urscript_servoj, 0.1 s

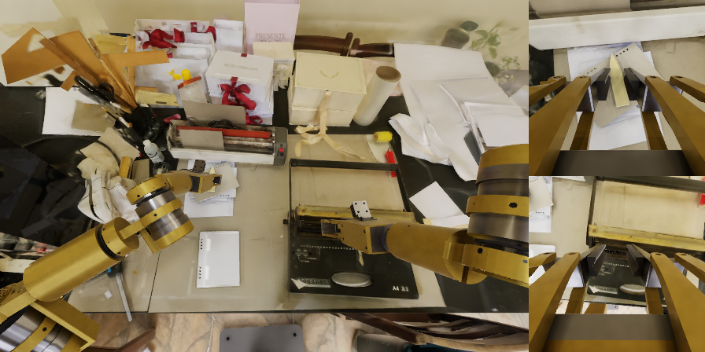R joints -18 76 38 -95 47 119 70, 457 -162 174, 37 2 -93, 4 -100 -1, 35. L joints 28 87 -30 -58 -26 76 -51, 663 169 44, 52 -10 -85, -19 -98 0, 22. Camera 306 34 703, 47 -5 -88, -4 -100 4
servoj([-0.3168, 1.3284, 0.6608, -1.6615, 0.8214, 2.0754, 1.2188]) # right
rq_move(156) # right
servoj([0.4954, 1.5186, -0.5289, -1.0113, -0.4468, 1.3315, -0.8871]) # left
rq_move(194) # left

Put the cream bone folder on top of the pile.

rq_move(152) # right
servoj([0.5105, 1.5104, -0.5315, -1.0152, -0.4461, 1.3106, -0.8761]) # left
rq_move(205) # left
